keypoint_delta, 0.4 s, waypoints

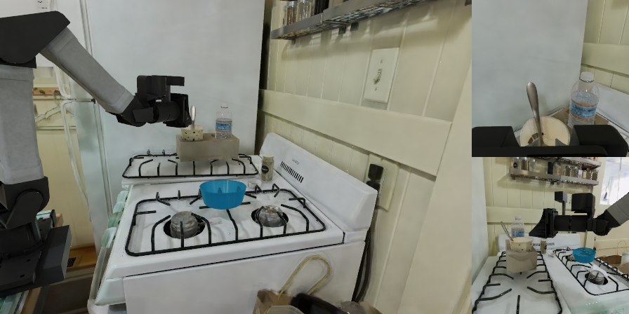R -158 157 830, 33 6 94, 95 0 -33, 21. Camera 367, 1 31 95, 100 -4 0

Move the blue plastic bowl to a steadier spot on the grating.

R495485435562581463557575436
